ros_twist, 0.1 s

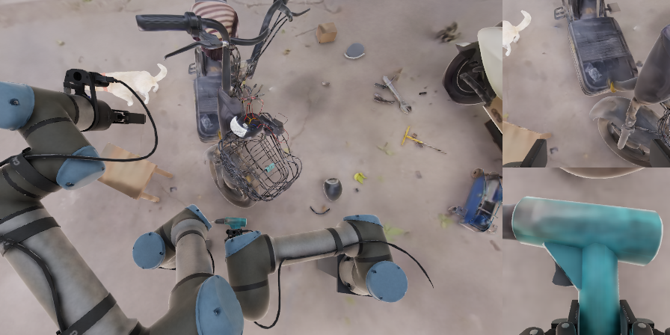R 90 153 109, 37 6 -93, 18 -98 1, 36. L 373 430 909, 49 -1 -87, -2 -100 0, 88. Camera 72 9 1457, 31 8 -95, 11 -99 -5

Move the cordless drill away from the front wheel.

right_twist: {linear: {x: 0.005, y: 0.015, z: -0.014}, angular: {x: -0.03, y: 0.00, z: 0.11}}
right_gripper: {position: 0.000}
left_twist: {linear: {x: 0.000, y: 0.000, z: 0.000}, angular: {x: 0.00, y: 0.00, z: 0.00}}
left_gripper: {position: 0.088}
